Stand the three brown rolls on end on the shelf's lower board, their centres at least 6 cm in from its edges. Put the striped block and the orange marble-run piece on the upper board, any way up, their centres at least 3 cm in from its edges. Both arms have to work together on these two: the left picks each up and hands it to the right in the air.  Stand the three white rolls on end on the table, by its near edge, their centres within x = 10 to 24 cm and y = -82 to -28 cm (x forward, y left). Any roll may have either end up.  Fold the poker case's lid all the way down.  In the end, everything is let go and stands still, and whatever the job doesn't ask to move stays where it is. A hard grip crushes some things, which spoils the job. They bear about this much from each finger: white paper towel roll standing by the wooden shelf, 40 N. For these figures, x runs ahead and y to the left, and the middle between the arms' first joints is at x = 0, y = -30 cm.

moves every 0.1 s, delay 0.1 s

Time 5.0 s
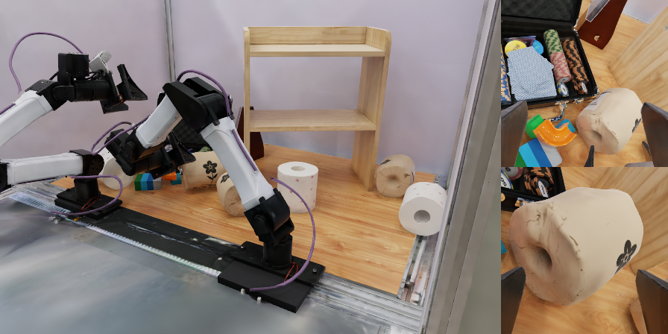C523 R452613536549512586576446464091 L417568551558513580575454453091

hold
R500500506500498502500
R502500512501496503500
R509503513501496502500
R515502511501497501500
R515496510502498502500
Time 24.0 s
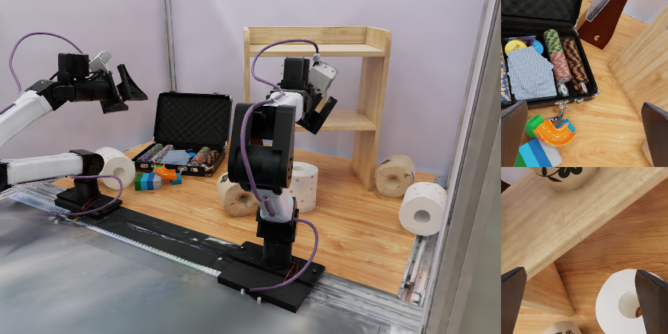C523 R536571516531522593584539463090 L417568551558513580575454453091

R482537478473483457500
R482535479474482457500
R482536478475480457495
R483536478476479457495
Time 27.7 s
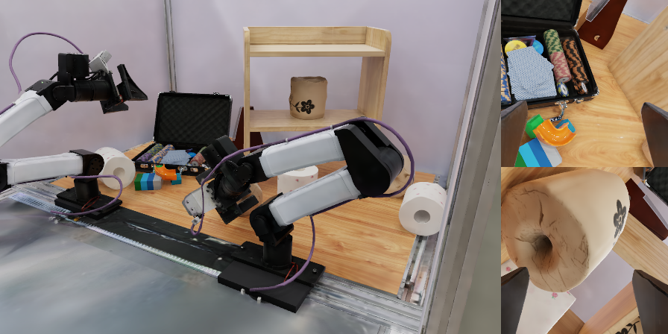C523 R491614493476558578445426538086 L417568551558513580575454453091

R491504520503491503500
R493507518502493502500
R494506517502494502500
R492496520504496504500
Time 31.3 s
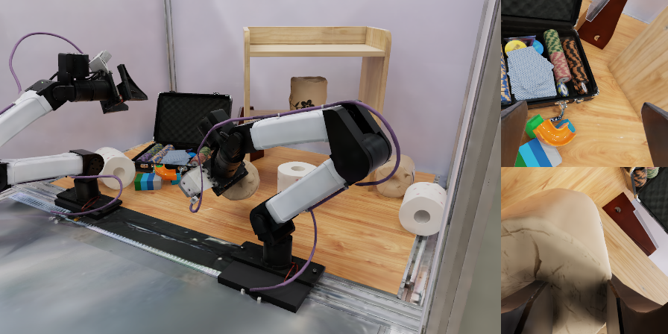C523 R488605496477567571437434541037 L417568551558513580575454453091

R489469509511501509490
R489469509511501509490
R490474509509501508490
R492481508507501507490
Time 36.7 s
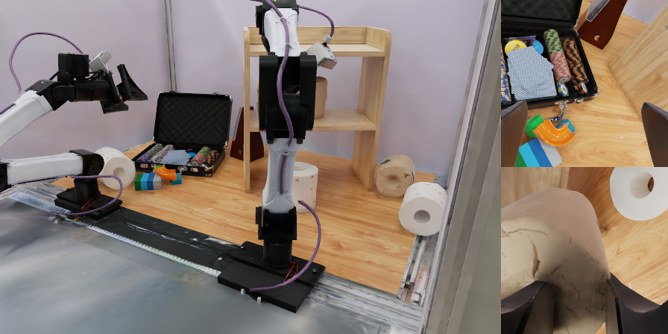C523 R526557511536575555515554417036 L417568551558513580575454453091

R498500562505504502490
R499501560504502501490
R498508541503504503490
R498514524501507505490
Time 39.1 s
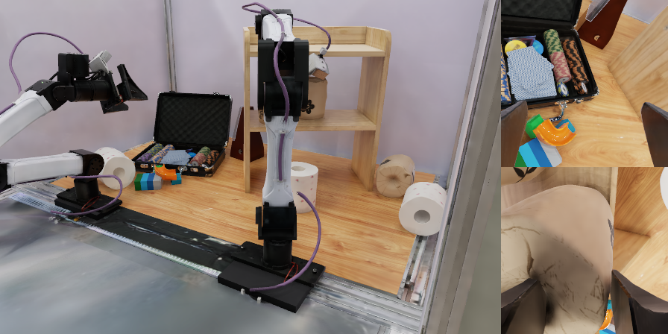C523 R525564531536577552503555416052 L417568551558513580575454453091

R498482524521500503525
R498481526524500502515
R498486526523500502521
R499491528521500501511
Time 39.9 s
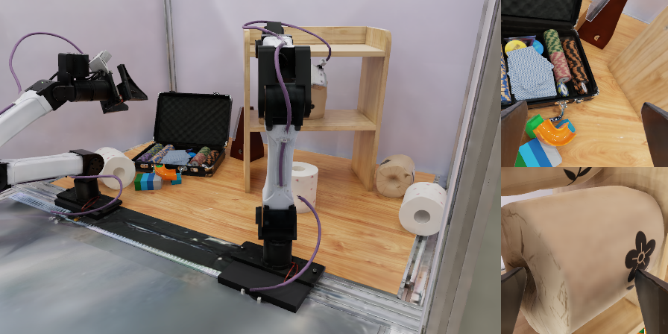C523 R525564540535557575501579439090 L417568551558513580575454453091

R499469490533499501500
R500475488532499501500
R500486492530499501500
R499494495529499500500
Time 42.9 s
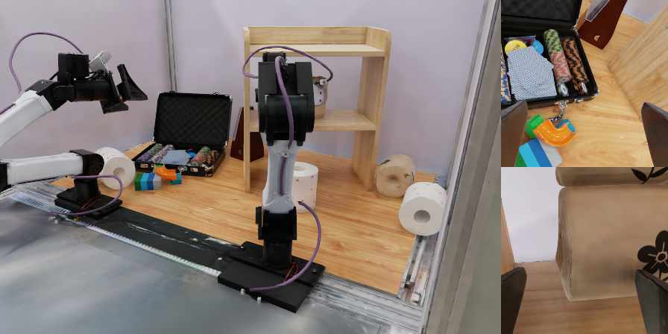C523 R525558545535513593501599486090 L417568551558513580575454453091

R501522489492500500500
R501524478491499499500
R501523467491499499500
R502523448489498496500
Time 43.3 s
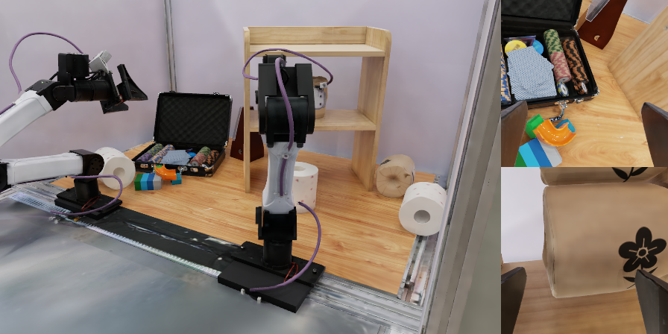C523 R525562542534517592501598482090 L417568551558513580575454453091

R502525435487498494500
R507524442479496485492
R512523456471495478492
R518534473461494474486
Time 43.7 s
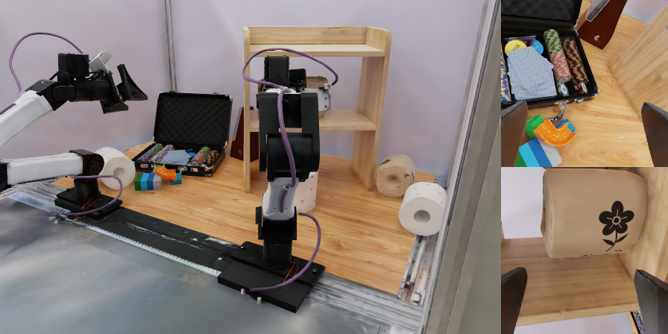C523 R525561525533518593508597478086 L417568551558513580575454453091

R520542479456493475491
R521549475454492478486
R522554470452492480492
R521554467451491484494
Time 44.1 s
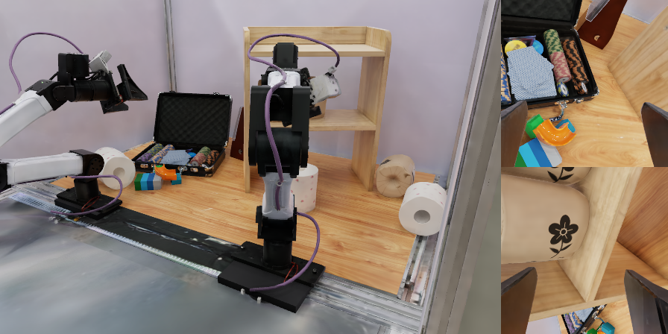C523 R531568520536542584530580447070 L417568551558513580575454453091

R521549465452489487500
R522547466453489492500
R522546466454489496500
R520544474459491500500
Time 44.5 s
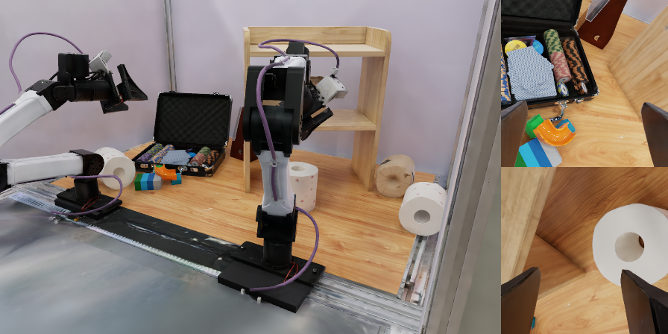C523 R539581515537569563543547423067 L417568551558513580575454453091

R517540481463492503500
R510543482472493504500
R504547482478495504500
R499534481486497503500
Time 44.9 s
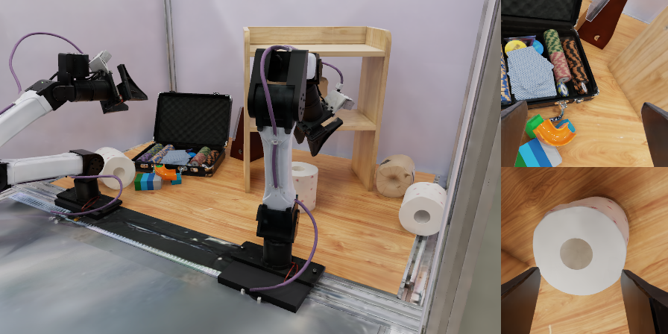C523 R544594513532586540548522415067 L417568551558513580575454453091

R498524483490498502500
R500513489494499502500
R501509491495500501500
R501509491495501501500
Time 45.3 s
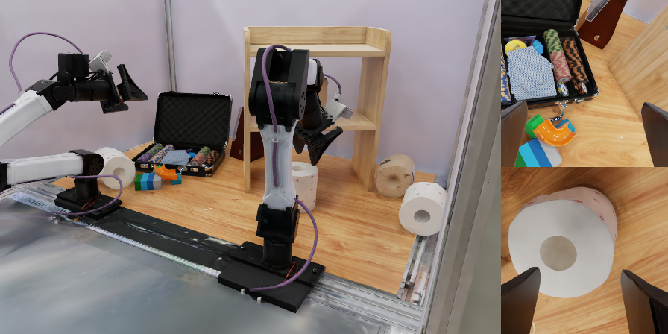C523 R544599510530588536550517415067 L417568551558513580575454453091

R501509491495501501500
R501509491495501501500
R500508492496501501500
R500505493497501501500
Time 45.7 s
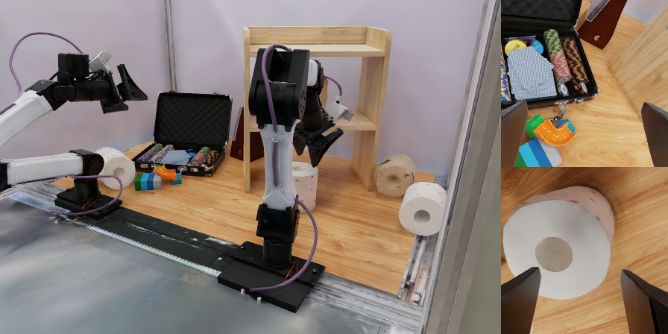C523 R544601509530589534550516415067 L417568551558513580575454453091

R499502495
R499500497
hold
hold
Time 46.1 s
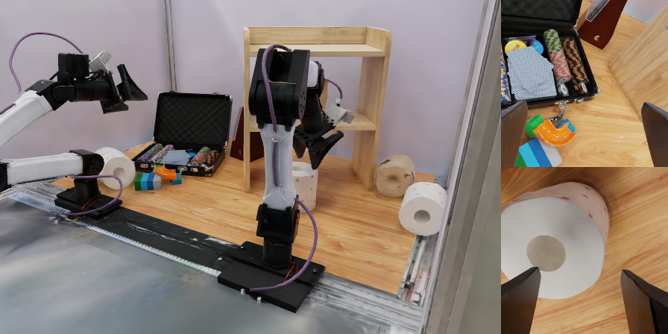C523 R544601508529590532549514414067 L417568551558513580575454453091

hold
hold
R500498501
R501498501
R501498501
R500498501
R500499501
R501499501
R501498501
R501498501
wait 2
R503504505502500498500
R505509509504500497500
R505515509503500497500
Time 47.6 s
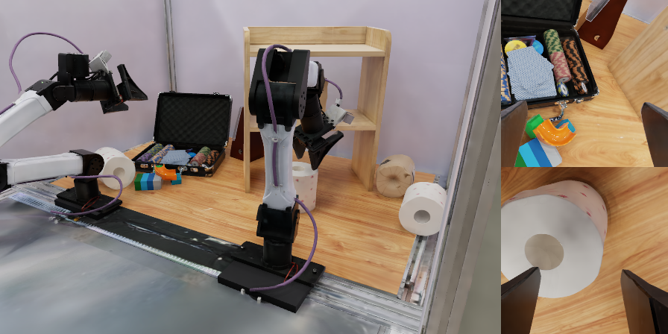C523 R544602508529590532549514414067 L417568551558513580575454453091

R504521507502500498500
R503522505
R502522505
R501522504
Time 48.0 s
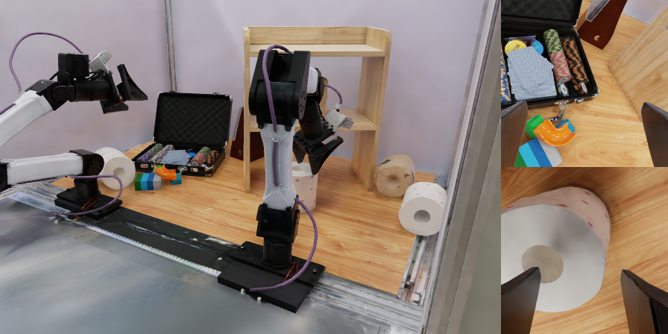C523 R544606509530590533550515414067 L417568551558513580575454453091

R501521504
R501522502500501500500
R500522500499500500500
R500517501
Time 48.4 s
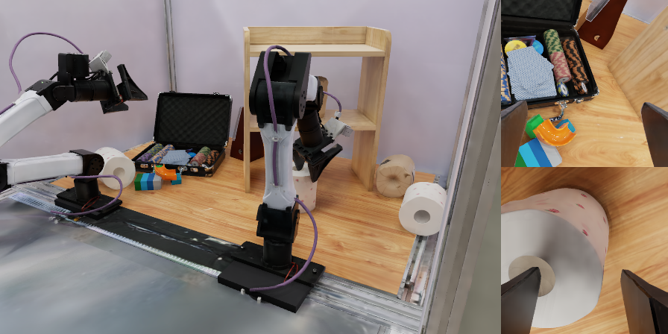C523 R544611509529590533550515414067 L417568551558513580575454453091

R500512501
R501507503500500500494
R501506502500500500494
R500507501500500500487
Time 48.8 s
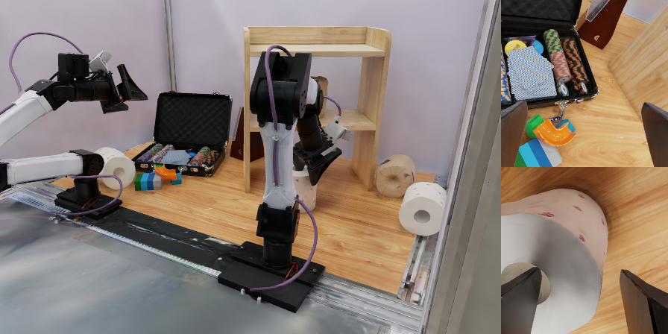C523 R544614509529590532549514414062 L417568551558513580575454453091

R500506501500500500487
R499505501500500500487
R500504500499500500487
R500503499499500500487
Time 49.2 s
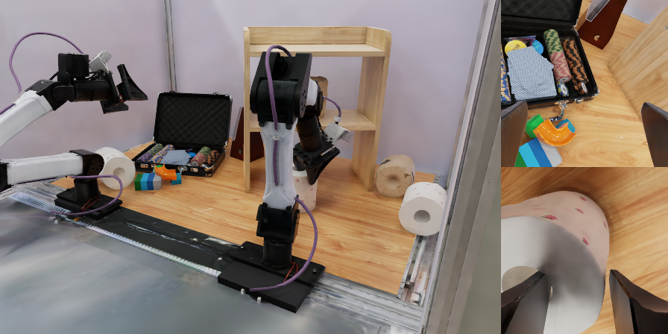C523 R544614509529590533550515414045 L417568551558513580575454453091

R499503498499500500487
R499502498499500500487
R499502498499500500487
R499501499499500500487
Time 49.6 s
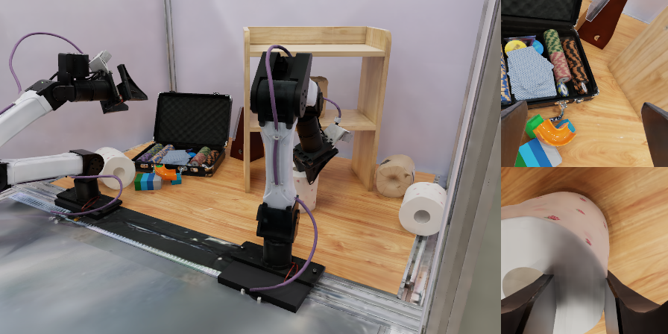C523 R545615509530590532549514414035 L417568551558513580575454453091

R499500499500500501487
R498500499500500501494
R498500500500500501494
R497485497499500501494
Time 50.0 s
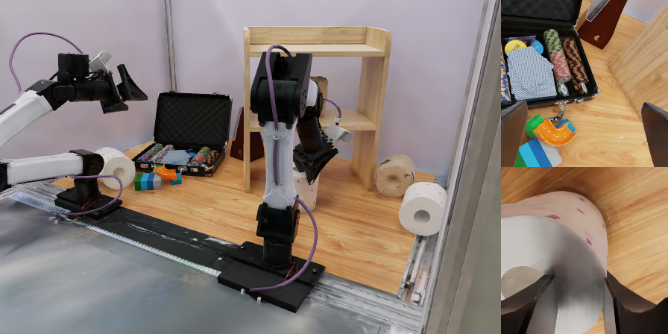C523 R545615509530590532549514414034 L417568551558513580575454453091

R496470494499501500504
R495467494
R495466497501500500500
R498471501504500499500
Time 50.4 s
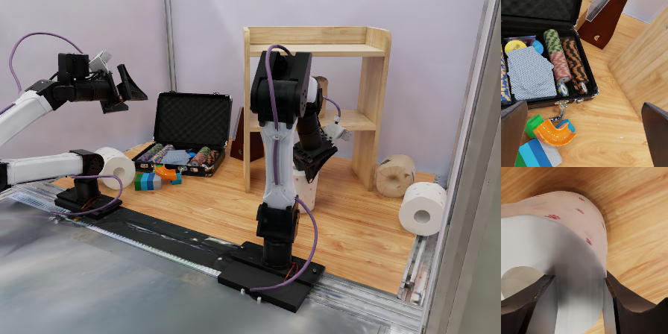C523 R543613506528592527549510414034 L417568551558513580575454453091

R501474505506500499500
R502475508507500498500
R503476510507500498500
R503476511508500498500
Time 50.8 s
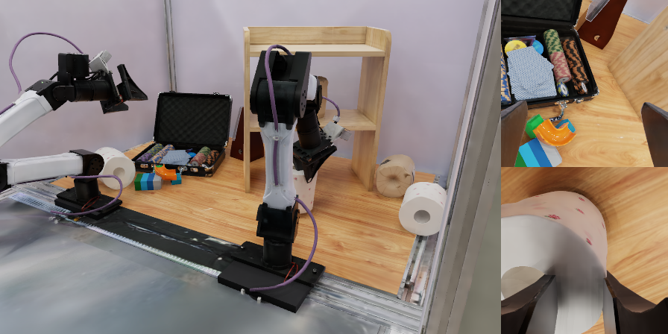C523 R542612505528593525549509413034 L417568551558513580575454453091

R503475511508500498500
R503478510508500498500
R502485507505500499500
R500495502
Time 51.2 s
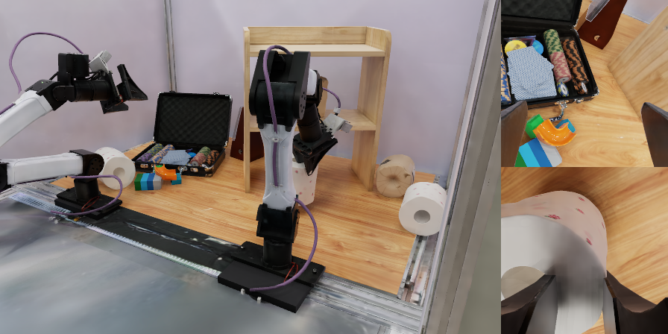C523 R543606507530590532549514414034 L417568551558513580575454453091

R499502500
R499504499
R500504500
R500504500
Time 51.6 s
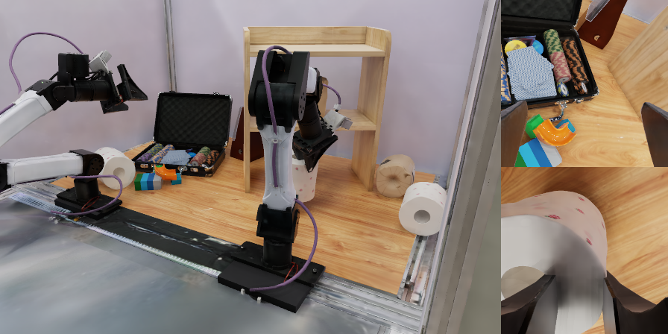C523 R543605507530590532550514414034 L417568551558513580575454453091

R500504500
R500503500
R500503500
R500503500
hold
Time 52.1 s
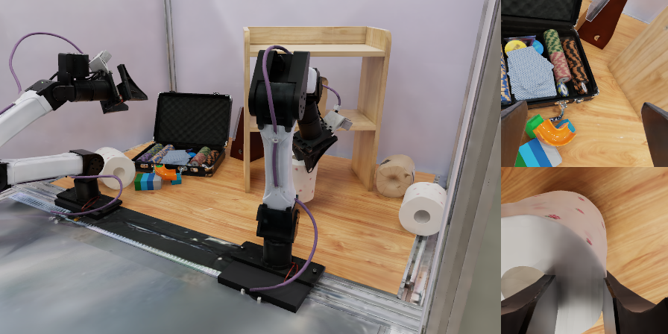C523 R543606507529590532550514414034 L417568551558513580575454453091

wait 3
R482506476492487500500
R464511452484474500500
R449505438483463499500
R441497432486457498500
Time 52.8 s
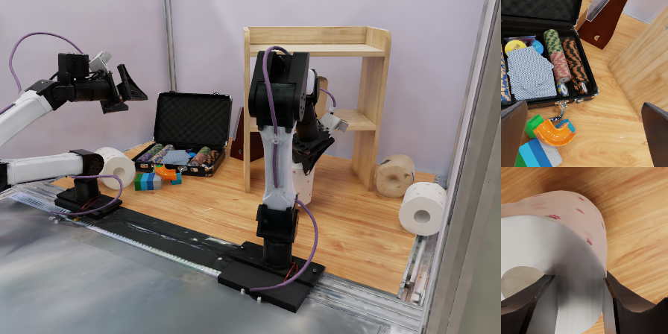C523 R538607503526592530558510419034 L417568551558513580575454453091

R452488453497461496500
R465488472506467494500
R483505487506481495500
R494520496505491496500
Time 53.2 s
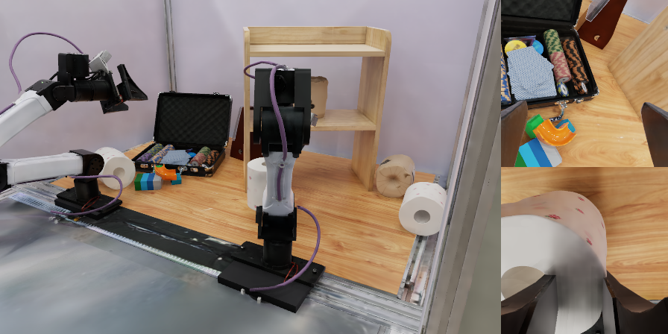C523 R523602491517591539583508445033 L417568551558513580575454453091

R501529498501497498500
R502530499499499498500
R502522499
R502518499500499498500
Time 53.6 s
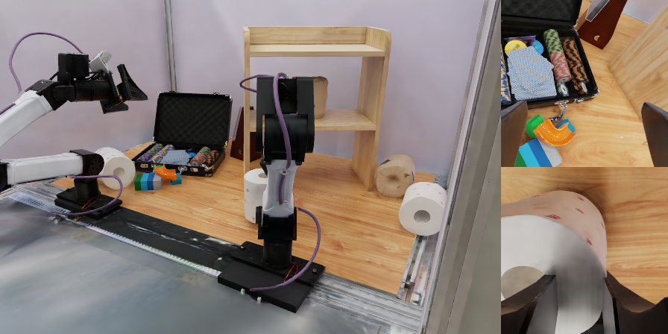C523 R522610489516591538585507448033 L417568551558513580575454453091

R501513498
R501508498499498498500
R501505498500498498500
R501504498500498498500
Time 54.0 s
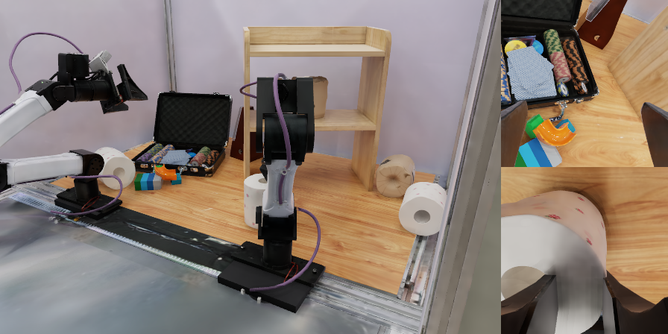C523 R522613488516591538585506448033 L417568551558513580575454453091

R501504498
R501504498
R501504498
R501504498
R502502499
hold
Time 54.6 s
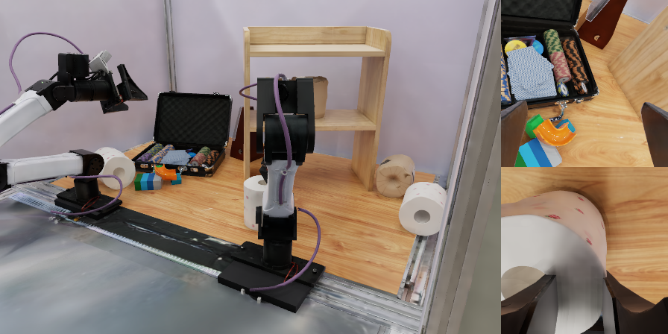C523 R522614488516591538586506449033 L417568551558513580575454453091

hold
hold
hold
hold
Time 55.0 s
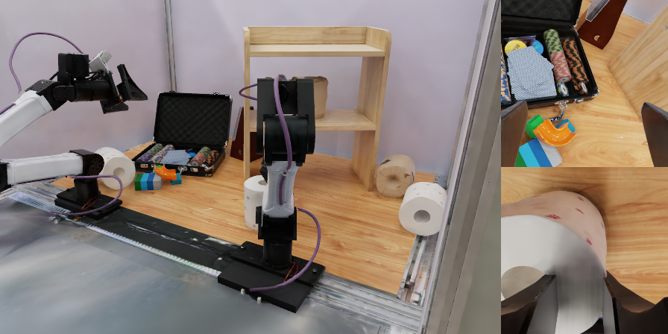C523 R522614488517591538586505450033 L417568551558513580575454453091

hold
R500500499499500500514
R500500499499500500514
R500500499499500500512
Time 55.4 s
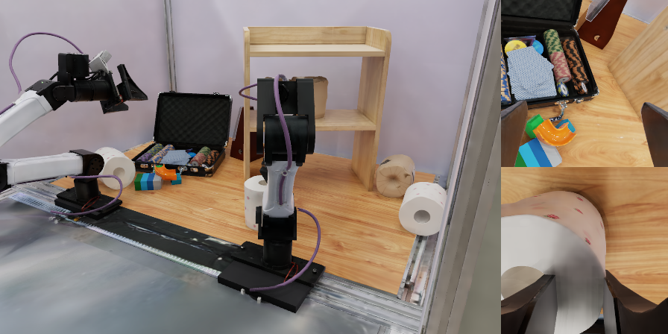C523 R523614488517591538586505450040 L417568551558513580575454453091

hold
hold
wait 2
R503498504509504495500
R508495509518508489500
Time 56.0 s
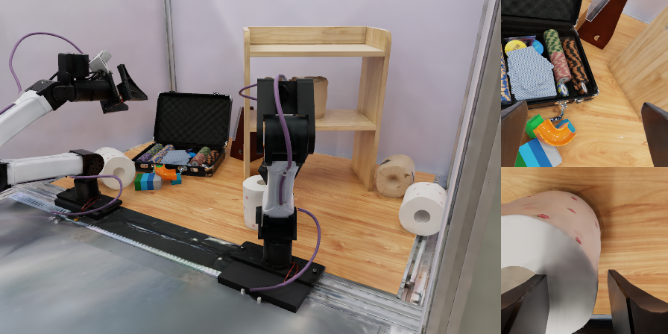C523 R523614488518590539586504450046 L417568551558513580575454453091

R508494504521507487500
R506494500520506488500
R505482496512505492500
R504472493505504496500
